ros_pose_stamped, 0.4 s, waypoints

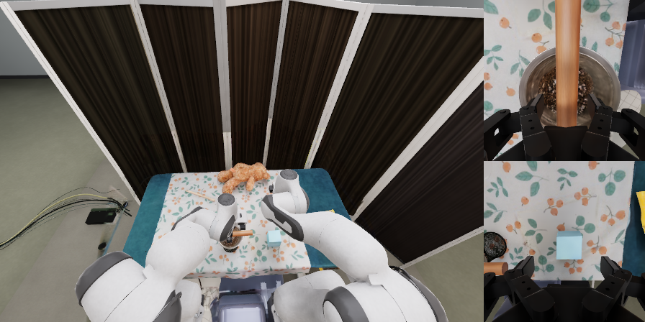R 354 -204 240, -1 0 -100, 2 -100 0, 85. L 297 43 163, 0 1 -100, -100 -7 0, 55. Camera -120 -7 1131, 70 -2 -71, -2 -100 1
right_pose: {position: {x: 0.3543, y: -0.2037, z: 0.2399}, orientation: {x: -1.000, y: -0.012, z: 0.004, w: 0.001}}
right_gripper: {position: 0.0849}
left_pose: {position: {x: 0.2973, y: 0.0427, z: 0.1628}, orientation: {x: -0.730, y: 0.684, z: 0.000, w: 0.003}}
left_gripper: {position: 0.0549}

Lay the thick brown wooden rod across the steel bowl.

right_pose: {position: {x: 0.3544, y: -0.2035, z: 0.2397}, orientation: {x: -1.000, y: -0.012, z: 0.005, w: 0.002}}
right_gripper: {position: 0.0850}
left_pose: {position: {x: 0.2989, y: 0.0516, z: 0.2291}, orientation: {x: -0.728, y: 0.685, z: 0.001, w: 0.002}}
left_gripper: {position: 0.0547}
